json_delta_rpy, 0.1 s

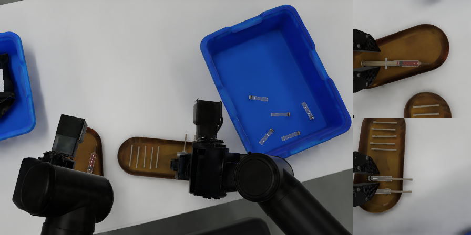R 331 -41 24, 14 14 -98, -31 -93 -18, 15. L 343 194 41, 1 1 -100, -46 -89 -1, 25. Camera 255 -4 1021, 18 -5 -98, -25 -97 0

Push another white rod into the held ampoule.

{"right": {"position": {"x": 0.2, "y": 0.2, "z": 0.4}, "grip": 0.22}, "left": {"position": {"x": -0.4, "y": -0.2, "z": -1.0}, "grip": 0.26}}
